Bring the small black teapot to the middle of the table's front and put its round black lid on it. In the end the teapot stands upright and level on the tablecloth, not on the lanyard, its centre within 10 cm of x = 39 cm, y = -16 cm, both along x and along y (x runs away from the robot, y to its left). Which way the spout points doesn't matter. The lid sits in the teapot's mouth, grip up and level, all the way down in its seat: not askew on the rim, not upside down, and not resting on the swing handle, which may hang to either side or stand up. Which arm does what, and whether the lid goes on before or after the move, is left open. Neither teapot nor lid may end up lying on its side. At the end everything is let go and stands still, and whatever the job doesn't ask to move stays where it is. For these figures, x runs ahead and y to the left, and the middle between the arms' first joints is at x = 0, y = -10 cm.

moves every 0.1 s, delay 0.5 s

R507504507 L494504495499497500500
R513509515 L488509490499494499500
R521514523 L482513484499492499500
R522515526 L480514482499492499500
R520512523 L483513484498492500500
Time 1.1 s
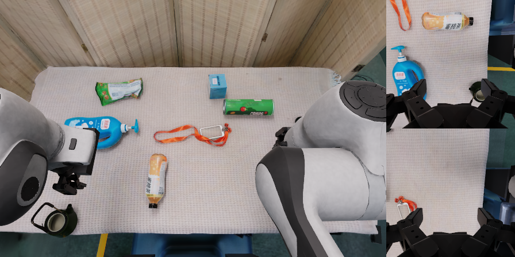C566 R553643288500600501501501400085e555558170 L429642288497600502497502400085e429558167

R519512522500500500460 L483513485498492499460
R520514523500500500460 L482514485499492499460
R523516525500499500460 L480516482499491499460
R516511518500499500460 L487511488499494500464
R515509517500500499468 L488511490499494500474
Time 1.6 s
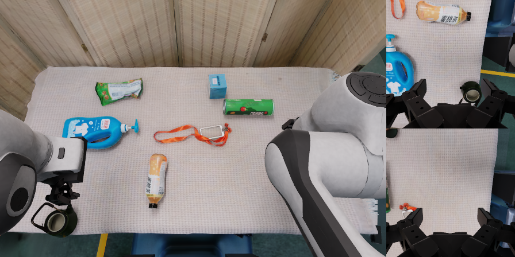C566 R561648296500600501501501400085e555554180 L422647281499600499510499400085e431560164

R516511519500500499478 L485512488499492499484
R523517526500500500487 L479518482498491499493
R517514519 L486512489499495499500
R514510517 L489511491499495500500
R515511518 L486514488499492499500
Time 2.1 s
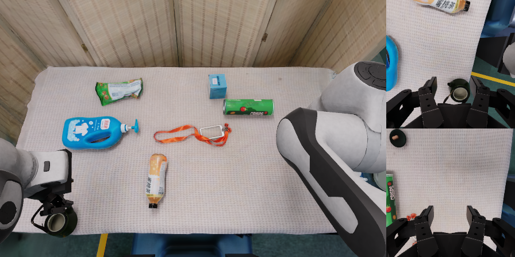C566 R571655307500600501501501400047e556550196 L414654274501600496524496403048e434562161

R522518525 L480520483498490499500
R516515519 L486514490499494500500
R513511518 L489513492499495500500
R515511519 L487516490498493499500
R522520525 L481522484498491499500
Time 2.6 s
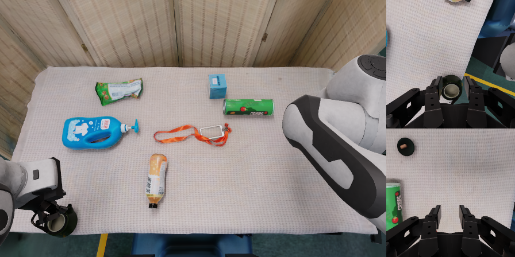C566 R579661316500600501501501400030e558550208 L407660268503600493537493407036e436562161

R515516518 L487515490499494500500
R512512517 L490514492499494500500
R515512518 L488518490498492499500
R522521524 L482524486498491499500
R515518518 L488516491499494499500
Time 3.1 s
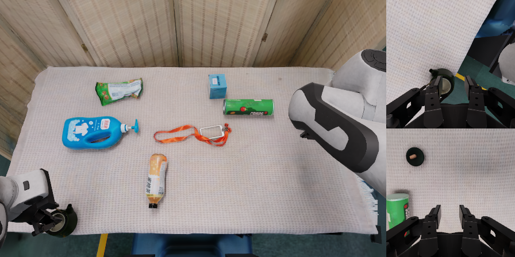C566 R589669326500600501501501400030e559552222 L399669261506599491550489414036e439561164

R511511515 L491513494499495500500
R510508513 L492515494499494499500
R514514515 L490519492498494499500
R512515514 L492515494499496500500
R506507510 L494507497499498500500
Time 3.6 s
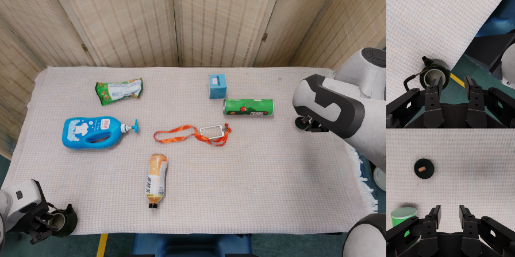C566 R598678336500600501501501400030e562557237 L392678255509599489561486422036e439557171

R504504507 L496506497500497500500
R504506505 L496508497
R505507506 L496508498499498500500
R504506506 L497507498
R503504506 L496505499499498500500
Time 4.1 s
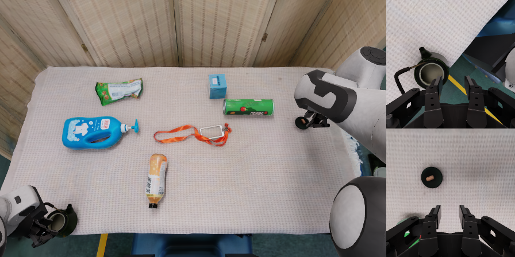C566 R603684342500600501501501400030e564562246 L389685252511599488567484428036e436554179

R503505505 L496505498500497500500
R504506506 L497506497e493499503
R503504504 L498504499
R501502502
hold
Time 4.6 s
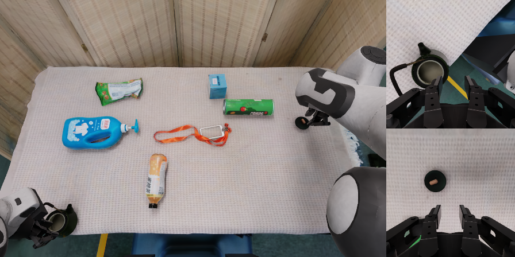C566 R605686344500600501501501400030e565564249 L387689251512598488570483431036e434553182

hold
hold
R501501502499503500500 L499504501
R501502503499507500500 L499508502
R502504505499512500500 L499514503
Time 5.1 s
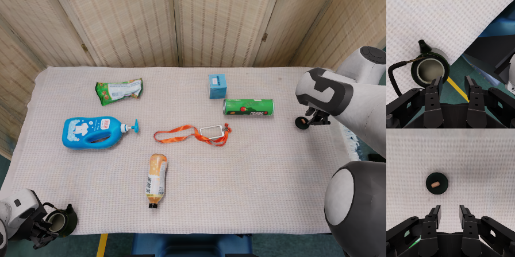C566 R607687346500600501501501400030e565566251 L387690250513598488571483432036e432552184

R503506505500515500500 L499516503
R504507505500517500500 L499519502
R504507506500518499500 L499520502
R503507507499518499500 L500519502
R502507507499518499500 L500518502
R503507506500519500500 L500514501
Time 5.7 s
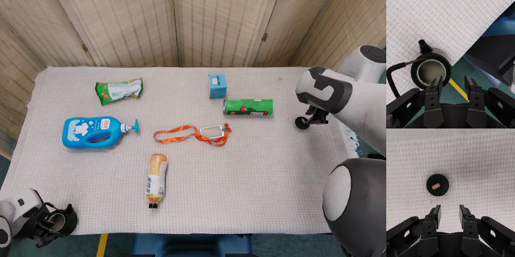C566 R607688347499600500488500401030e566567253 L386694251512598488572482432036e429551189

R504507506500519500500 L500512500
R504507506500518500500 L500507501
R503508507499518499500 L500505501
R502508505499518499500 L500502501500500500464
R503508505499518500500 L500501500500500500464
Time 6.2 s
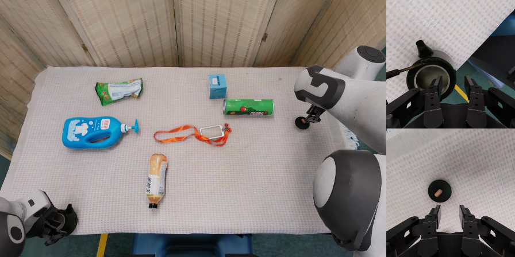C566 R609692350500600500455500411030e565570257 L386703251512598487572482432036e422550201

R503507505500518500500 L500500501500500500467
R503507505500516500500 L500500500500500500477
R501505503500511499500 L500500500500500500484
R501505503499511499500 L500500500500500500484
R502505503499513500500 L500500500500500500484
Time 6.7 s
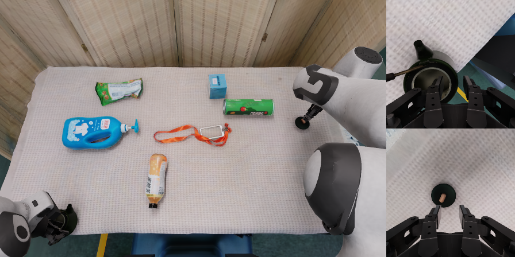C566 R610696353500600500427500431030e564573261 L386706251512598487572482432028e420550206

R502505503500509500500
R501504502500507499500
R501503502500509499500
R500503501499505500500
R501502501
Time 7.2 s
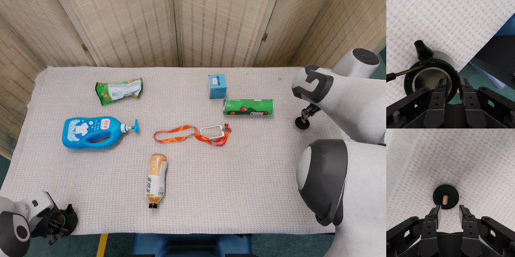C566 R611699354500600500412500453030e563576264 L386706251512598487572482432016e420550206

hold
hold
hold
hold
R504509500 L500489500
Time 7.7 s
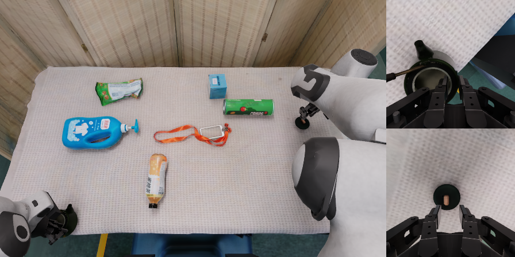C566 R611700355500600500407500464030e563578265 L386706251512598487572482432016e420550206

R507518501 L500478500
R506524501 L502466501
R502522502 L504462501
R499516502 L506468501
R500509502 L515474504
R501505501 L522478507
R500502501 L529477511
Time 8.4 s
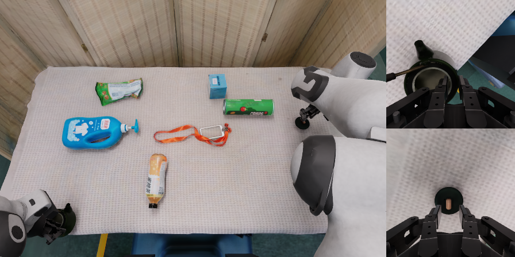C566 R613705355500600499407500463030e564580267 L386701251512598487572482432016e423551199

L519484507
R500501501501500500470 L520490507
R501501500501500500470 L527495509
R500501500501500500474 L537492513
R499500499500500500484 L524493508
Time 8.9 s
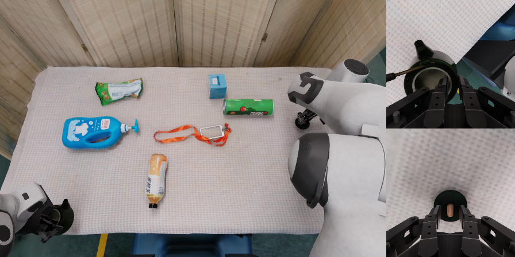C566 R614711355500600499407500463030e564584270 L393687254512598487571482432016e433554180

R499500500500500500490 L521496507
R500500500500500500490 L526498510
R500500500500500500490 L537498514
L525498510
L522499509
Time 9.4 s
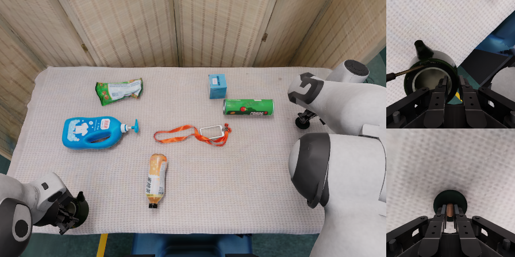C566 R614711355500600500407500463010e565584270 L407682259512598487571482432016e435556172

L526499511
L537499514
L525498510
L521499510
L526499511
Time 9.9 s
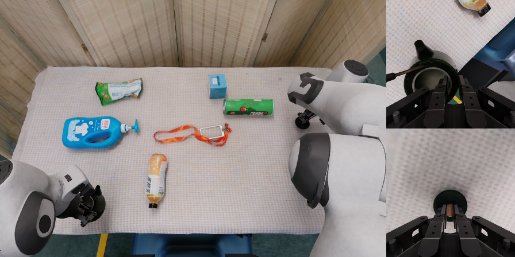C566 R614711355500600500407500463010e565584270 L419682263512598487572482432016e433557171

L537499514
L525499510
R500495500 L521499510
R500489500 L526499511
R500485499 L537499514
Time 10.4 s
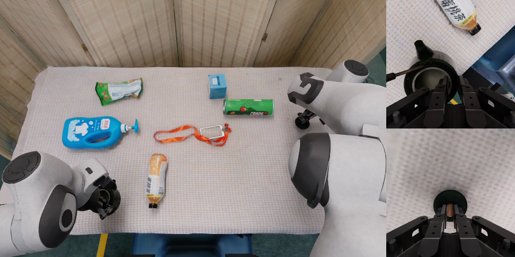C566 R614711356500600500407500463010e565584270 L433681268512598487572482432016e430555175

R500490499 L525499510
R499488498 L521499510
R497483498 L526498511
R496474497 L537498514
R497481497 L525499510
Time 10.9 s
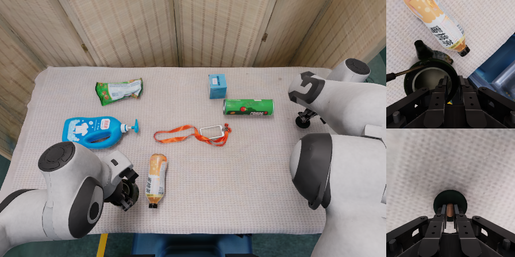C566 R613709356500600501407500463010e565583269 L448682273512598487571483432016e429553183

R493487495 L521500510
R486488492 L526499511
R481481491 L537499514
R488484493 L526499510
R488492491 L521499510
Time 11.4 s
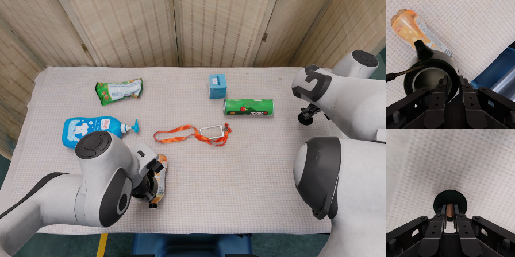C566 R612700355499600501407500463010e563578265 L463681278512598487571483432016e431551193

R484495489 L525498511
R475491488 L537499514
R484491492 L525500510
R487496491 L520502510
R484500490 L523503511
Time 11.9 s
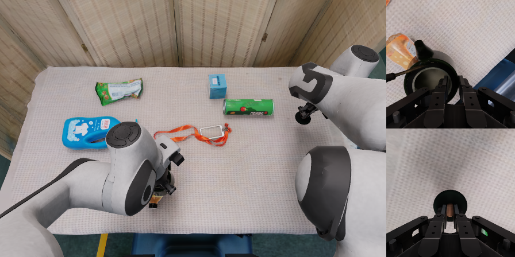C566 R606693352499600500407500463010e560571259 L476682283512598487571482432016e434550202

R474498488 L536504515
R482496492 L525503511
R487497491 L518507510
R485499490 L519513510
R475499487 L530519512
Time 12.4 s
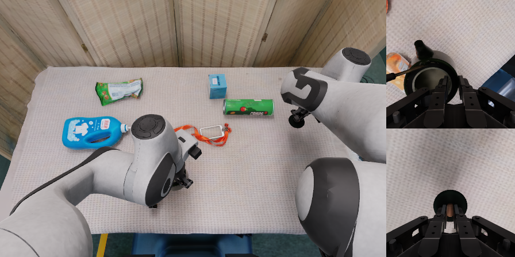C566 R596691347499600500407499463010e558567254 L489682288512598487572482432016e437551211

R482498492 L521513510
R484498491 L511515507
R480498489 L507522506
R474498487 L511530505
R472498486 L508527505
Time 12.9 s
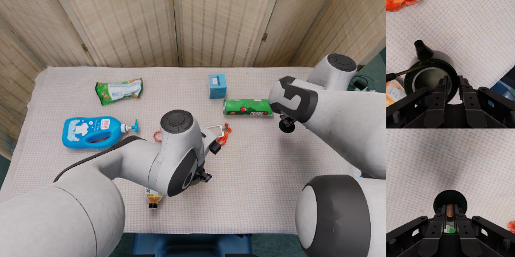C566 R585690342500600500407500463010e555563248 L503688293512598487571482432016e442554223

R475498486 L501518505
R477499488 L498512503
R480499490 L500509501
R486499492 L501504501
R486498492 L500500502
